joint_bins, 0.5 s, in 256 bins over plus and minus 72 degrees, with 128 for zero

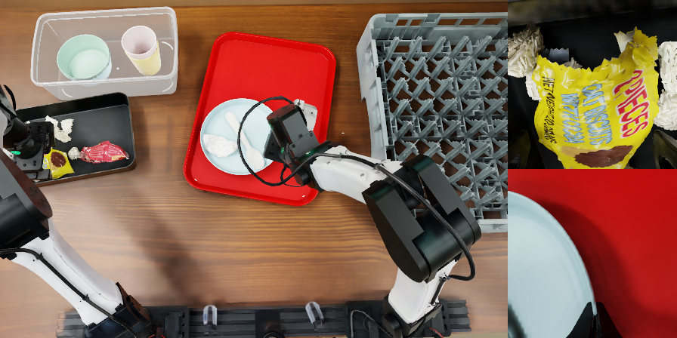R joints 31 111 55 -1 9 45, 381 -45 23, 53 16 -83, -21 -92 -32, 3. L joints 33 126 91 -57 0 -59, 345 467 30, -1 -1 -100, 100 6 -1, 78. Camera 17 27 914, 32 -1 -95, -3 -100 0

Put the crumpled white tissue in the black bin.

128 128 128 128 128 128 0 127 121 136 119 128 129 213
